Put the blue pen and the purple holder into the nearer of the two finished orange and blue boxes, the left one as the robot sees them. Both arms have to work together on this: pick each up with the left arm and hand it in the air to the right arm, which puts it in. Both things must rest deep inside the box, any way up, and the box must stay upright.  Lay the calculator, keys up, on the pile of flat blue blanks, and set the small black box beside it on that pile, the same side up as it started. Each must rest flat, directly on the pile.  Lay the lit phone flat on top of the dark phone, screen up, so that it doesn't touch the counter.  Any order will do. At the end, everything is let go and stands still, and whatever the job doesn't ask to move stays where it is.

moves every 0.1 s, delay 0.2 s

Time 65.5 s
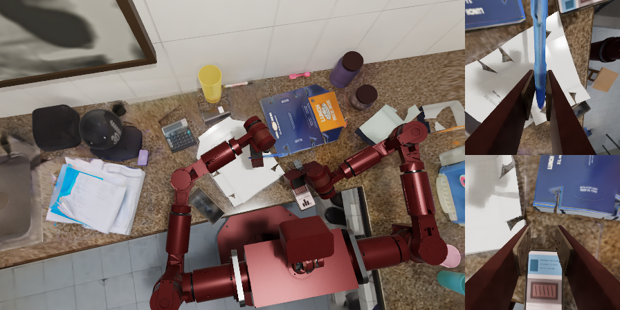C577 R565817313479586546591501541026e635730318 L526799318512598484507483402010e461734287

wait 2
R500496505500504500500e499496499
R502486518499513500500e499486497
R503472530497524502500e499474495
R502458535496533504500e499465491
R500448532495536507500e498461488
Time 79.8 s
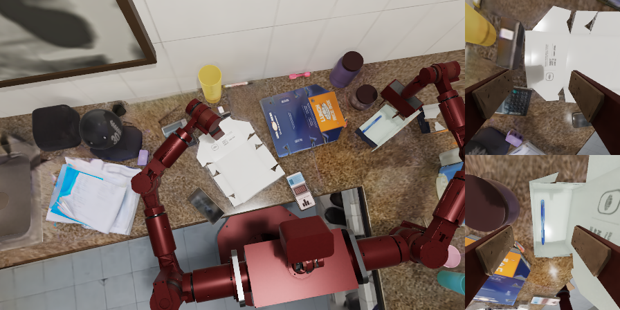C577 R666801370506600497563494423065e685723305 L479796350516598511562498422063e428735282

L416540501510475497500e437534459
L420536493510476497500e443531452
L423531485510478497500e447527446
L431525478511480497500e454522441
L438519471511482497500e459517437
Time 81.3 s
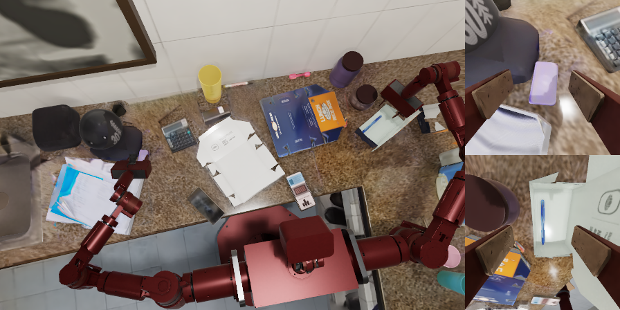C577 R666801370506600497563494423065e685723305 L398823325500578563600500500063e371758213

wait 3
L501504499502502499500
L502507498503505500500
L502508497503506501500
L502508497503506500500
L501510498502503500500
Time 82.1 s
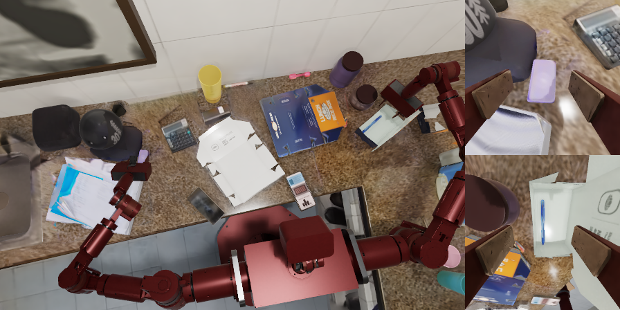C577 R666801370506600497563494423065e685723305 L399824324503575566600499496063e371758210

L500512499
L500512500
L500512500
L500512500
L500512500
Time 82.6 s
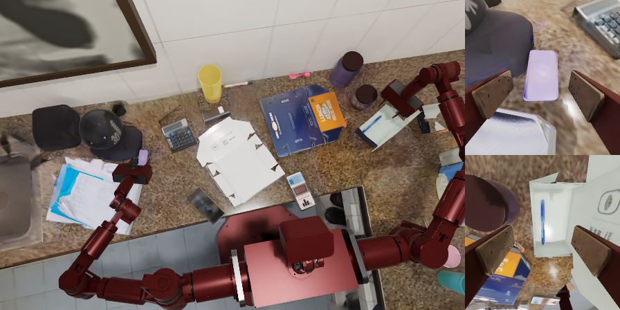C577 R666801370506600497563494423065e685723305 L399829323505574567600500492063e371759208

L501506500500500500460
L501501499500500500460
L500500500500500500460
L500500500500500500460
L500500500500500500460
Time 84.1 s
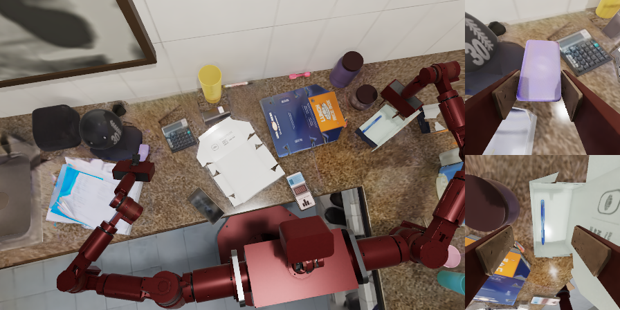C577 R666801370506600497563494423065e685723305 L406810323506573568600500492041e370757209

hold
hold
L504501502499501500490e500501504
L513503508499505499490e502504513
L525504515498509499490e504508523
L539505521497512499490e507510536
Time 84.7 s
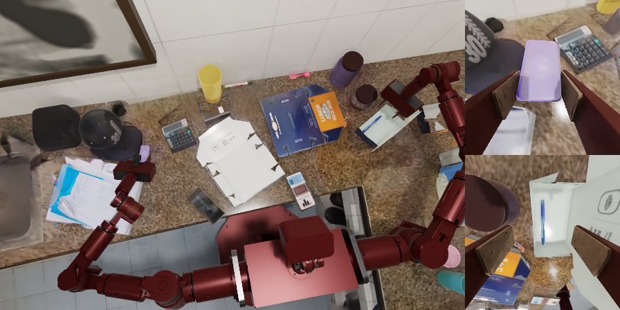C577 R666801370506600497563494423065e685723305 L408811323507574567599500490041e371758212

L554505525496516498490e512512546
L566504525496519497490e517512552
L579501523496523497490e523511557
L591496519497527496490e530510561
L599492513497528495490e537508560
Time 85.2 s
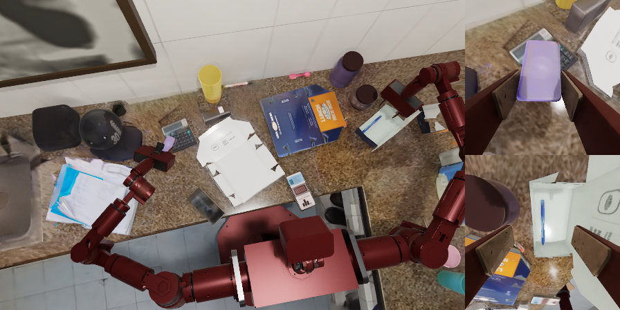C577 R666801370506600497563494423065e685723305 L435814335528578556592496461041e378763233

L603488503497529495490e543505558
L605482493499531494490e547501554
L602479485499531494490e549499548
L597477477499530494490e552497543
L587476471500527493490e548495534
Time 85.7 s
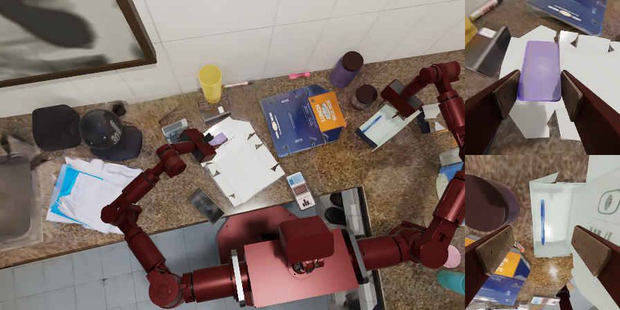C577 R666801370506600497563494423065e685723305 L489808337559576528556487418041e399766263

L575477470500524493490e544495527
L560480472501520494490e538495520
L542485477500514496490e527496513
L524491486500508498490e517498507
L508496495500503499490e506499502
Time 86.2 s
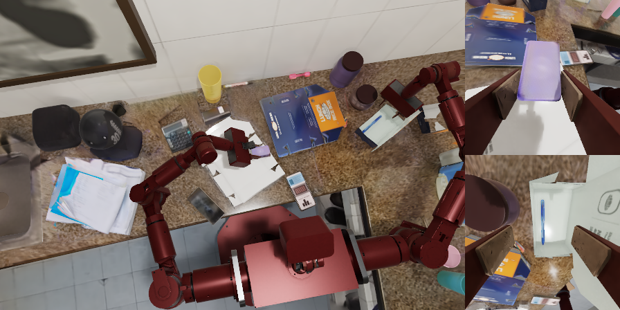C577 R666801370506600497563494423065e685723305 L528796322573568498513483402041e421764279

hold
hold
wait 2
R496500501e499499500
R487498502501501500500e495498503
R473496504502503502500e490497505
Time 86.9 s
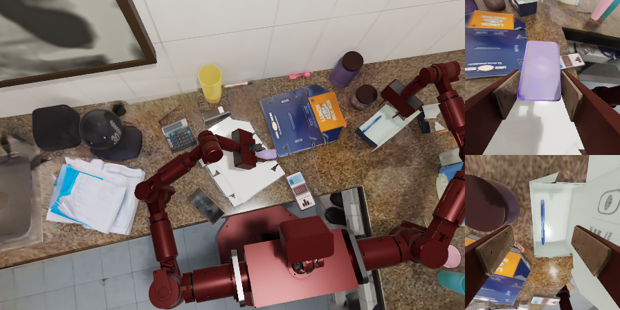C577 R666801370506600497563494423065e685723305 L533795319574567494508483402041e425763280

R460493505502504503500e484496508
R449491504501506503500e478495510
R439490502501507504500e473493511
R430489499501507505500e469492511
R424488494500508505500e466492511
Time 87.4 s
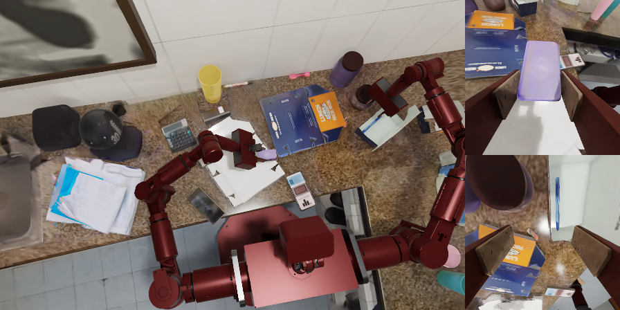C577 R647799371502600498555498417065e677721308 L533795319574567494508483402041e425763280

R420487488499508505500e462491510
R418487481498509505500e461491507
R418488475497510505500e459491506
R418489469496509505500e458491503
R421490463495509504500e457492501
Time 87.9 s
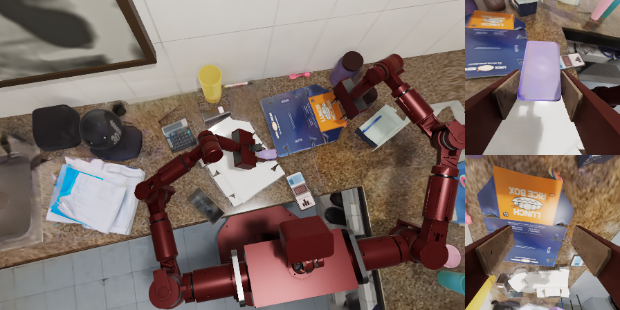C577 R605792365492600497539501408065e658717313 L533795319574567494508483402041e425763280

R426491459495509502500e457493499
R433493456494508501500e459494497
R441494455494508501500e463494495
R448495456494508500500e467495494
R456497458494507500500e470496493
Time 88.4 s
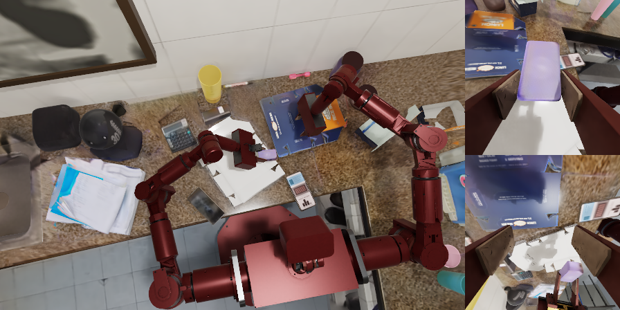C577 R565788344485598490521493402065e636713314 L533795319574567494508483402041e425763280

R464498462495506500500e475497493
R473499469496505499500e479498494
R481499478497503499500e485499495
R489499487e491500497
R496500495e497500499
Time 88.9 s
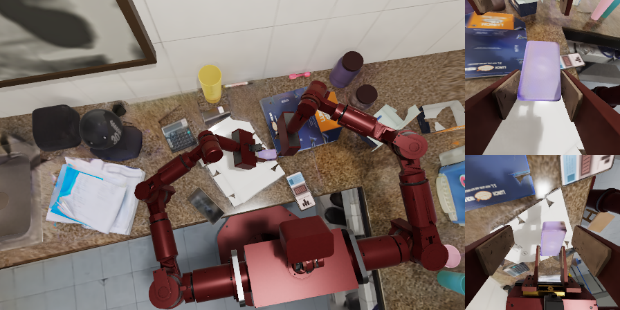C577 R545786325484597483508484402065e622711311 L533795319574567494508483402041e425763280

hold
hold
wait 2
R499505498
R497511496500501500500
R496512496
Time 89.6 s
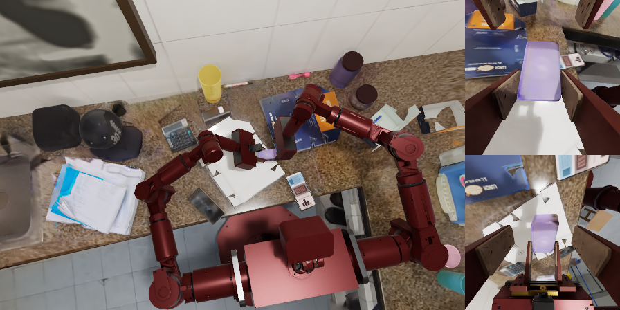C577 R542786322484597482508483402065e620711310 L533795319574567494508483402041e425763280

R498507497
R499508498
R498512498
R499508499
R499508499
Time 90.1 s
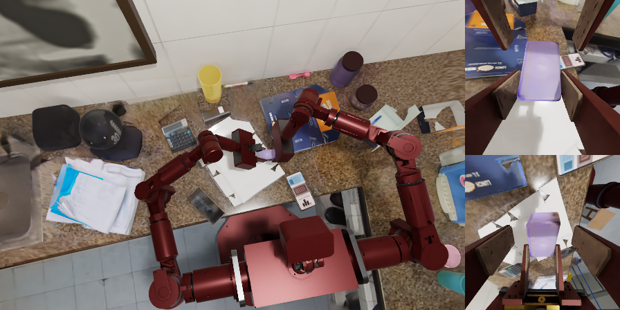C577 R541791320483597482507483402065e620713310 L533795319574567494508483402041e425763280

R498512498
R499509498
R500503499500500499460
R500501500500500499460
R500501500500500500460
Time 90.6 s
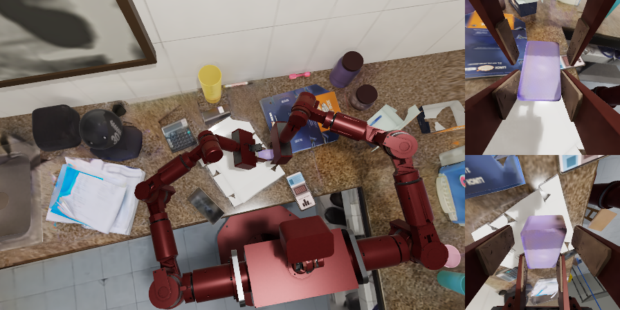C577 R540795319483597482507483402053e619715311 L533795319574567494508483402041e425763280

R500500500500500500460
R500500500500500500460
L500500500500500500514
L500500500500500500513
L500500500500500500508
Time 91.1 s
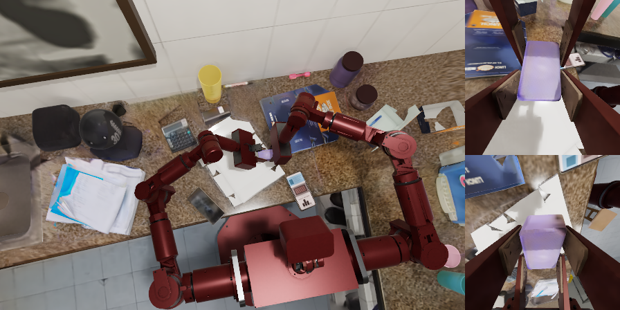C577 R540795319484597482507483402041e619715311 L533795319574568494508483402043e425763280

hold
hold
hold
R500499500 L496496500500500500520
R500498500 L492492501500500500520
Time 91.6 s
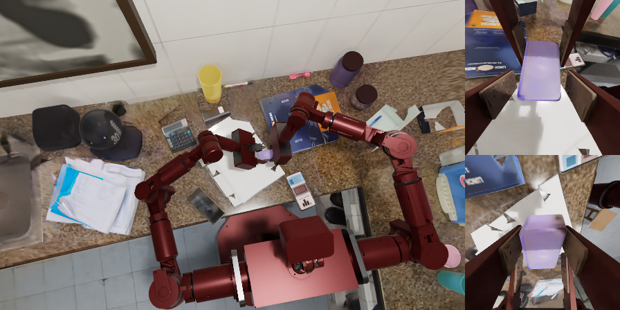C577 R540795319484597482507483402041e619715311 L533795319574568494508483402055e425763280

L490491501
R500498500 L490491501
L493494501
R502497501 L493494501
R503494502 L491492501
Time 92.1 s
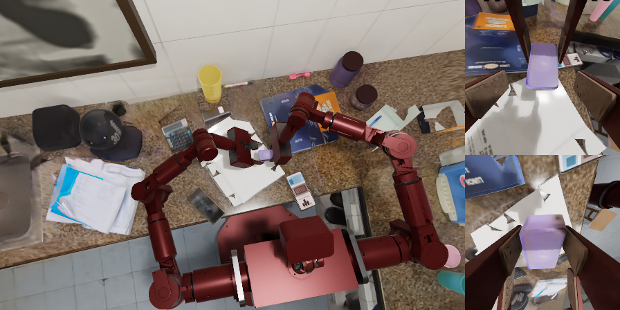C577 R540795319484597482507483402041e619715311 L528791320574567494508483402074e423761280

R503493502 L490491501
R503493501 L490491501
R503493501 L490491500
R502494501 L491491500
R501497500 L495495501
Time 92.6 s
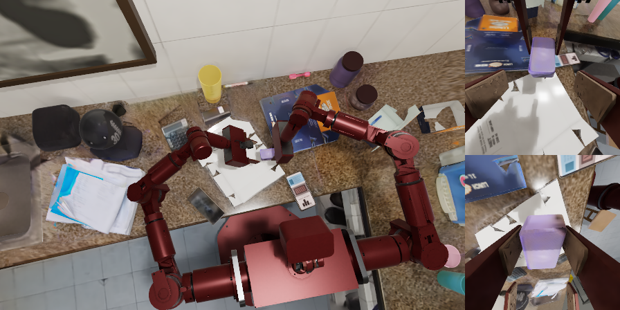C577 R542793320485597482507483402041e620713311 L524786320574567494508483402074e420759279

R508479504e506485495 L482484502
R516460509e512476492 L466470502
R511475507 L478480502
R502494501 L495495501
hold
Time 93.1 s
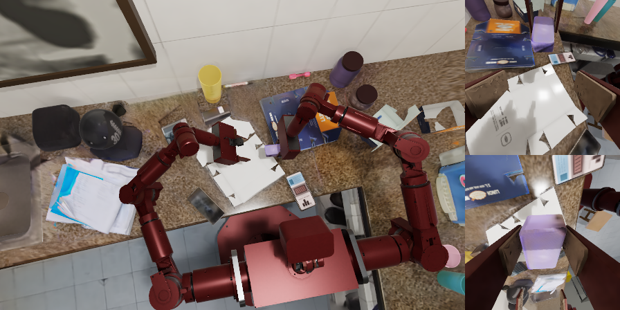C577 R546782322484597482507483402041e622708309 L514778321574567494508483402074e415755278

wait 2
R501500501e501501500
R502500503500499500490e502501501
R504501505501497501490e503501501
R506502507501495501490e506501502
R509502510501494501490e506501502
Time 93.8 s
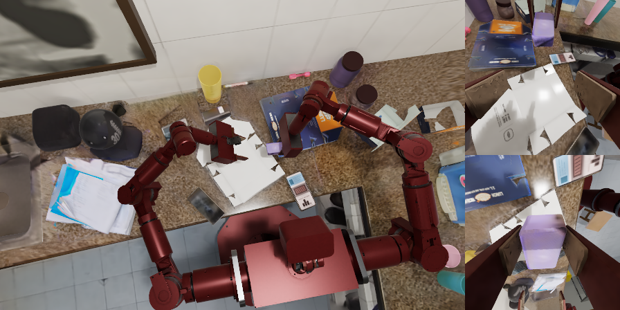C577 R547782323484597482509484402040e624707309 L513777322574567495508483402074e414754277

R512503512502493501490e509501503
R514503513503492501490e511502503
R515504515503491502490e512502503
R517505517503490502490e512503504
R520505518503489501490e513504504
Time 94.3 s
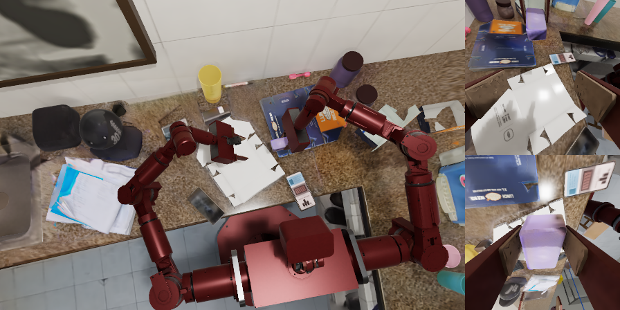C577 R552783329484597484523488403040e628708310 L513777322574567495508483402074e414754277

R522506519504488501490e514504504
R523507519504487501490e515504503
R526507520503486501490e516504503
R528508520503485501490e517504503
R530509520504485501490e519505503
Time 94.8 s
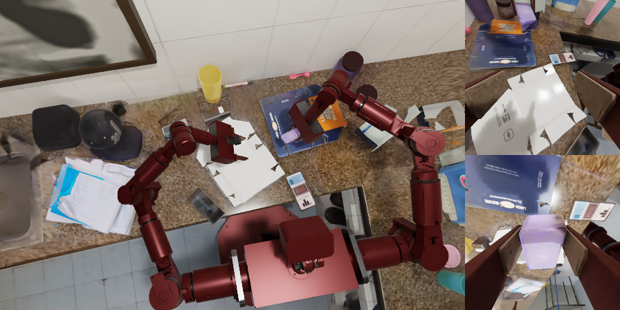C577 R563786339485598487547495412040e635710312 L513777322574567495508483402074e414754277

R531509519504484501490e520505503
R533509519504484500490e519506502
R534510519503484500490e519506502
R535511518503483500490e519506501
R537512516503483500490e521506500
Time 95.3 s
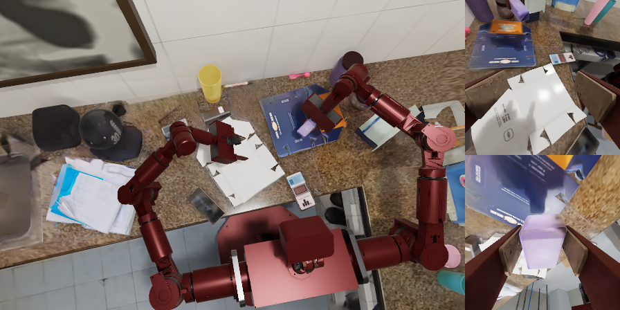C577 R580791350488599490572502431040e645712314 L513777322574567495508483402074e414754277

R538512514502483499490e521506500
R539512513502482499490e520506499
R540512512502482499490e521506499
R540512511502483499490e521506498
R540512509501483499490e520506498
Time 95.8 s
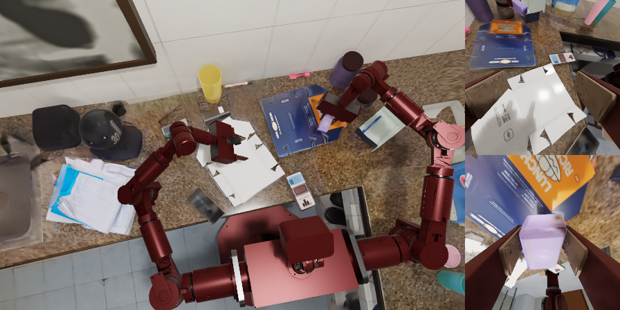C577 R601797358492599491592504461040e656716314 L513777322574567495508483402074e414754277

R539512507501483499490e519506497
R539512506500483499490e519506497
R539512505500484499490e518507497
R538512503500485498490e518506496
R538511502499485498490e517506496
